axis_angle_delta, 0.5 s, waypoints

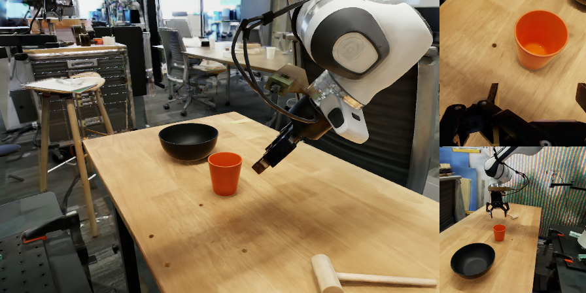R 562 6 102, -34 53 -77, 84 54 0, 83. Camera 184 -417 380, 50 77 -40, 84 -54 0

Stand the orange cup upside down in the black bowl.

position: -1.1 3.5 -0.7; rotation: 0.74 0.56 -0.37 7.6
